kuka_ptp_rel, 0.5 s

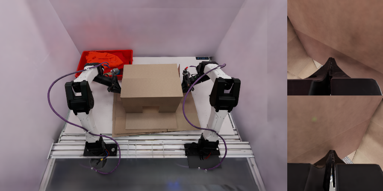R joints -4 120 95 -78 -56 -13, 336 -191 127, -9 83 -55, -2 -55 -83, 0. L joints 3 120 96 -77 56 11, 341 185 130, -6 -83 -55, 0 -55 83, 0. Camera -122 25 855, 51 2 -86, 0 -100 -2

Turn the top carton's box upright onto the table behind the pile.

R: PTP_REL {A1 1.23, A2 -0.38, A3 -0.72, A4 2.00, A5 -0.23, A6 2.31}
L: PTP_REL {A1 -1.24, A2 -0.55, A3 -0.87, A4 2.15, A5 0.16, A6 -2.19}
